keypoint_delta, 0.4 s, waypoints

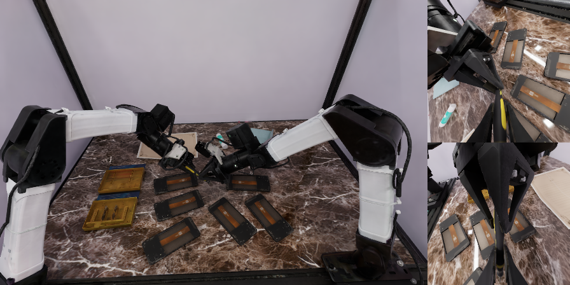R -45 531 481, -85 53 3, 13 16 98, 11. L -86 508 492, 69 70 -16, -55 38 -74, 15. Camera 622, -1 63 78, 100 1 0

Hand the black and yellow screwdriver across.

R500501500498498478504505518 L501498501509494510492505487
